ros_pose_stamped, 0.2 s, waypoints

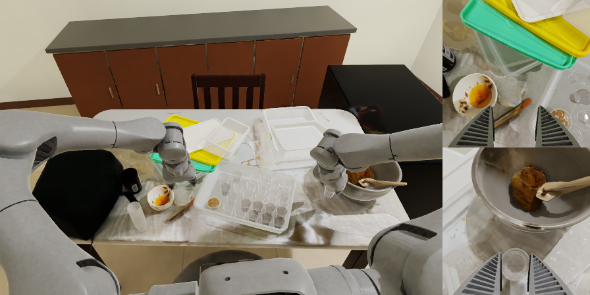R 485 -392 115, 28 -34 -90, -76 -65 0, 41. L 547 142 131, 34 3 -94, 9 -100 0, 68. Camera -112 41 914, 73 -5 -68, -9 -100 -3
right_pose: {position: {x: 0.4847, y: -0.3921, z: 0.1152}, orientation: {x: 0.884, y: -0.410, z: 0.205, w: 0.096}}
right_gripper: {position: 0.0410}
left_pose: {position: {x: 0.5468, y: 0.1422, z: 0.1306}, orientation: {x: -0.984, y: -0.045, z: -0.171, w: 0.006}}
left_gripper: {position: 0.0684}

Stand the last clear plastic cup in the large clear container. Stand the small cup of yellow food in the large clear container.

right_gripper: {position: 0.0404}
left_pose: {position: {x: 0.5506, y: 0.1580, z: 0.1365}, orientation: {x: -0.984, y: -0.045, z: -0.174, w: 0.005}}
left_gripper: {position: 0.0700}
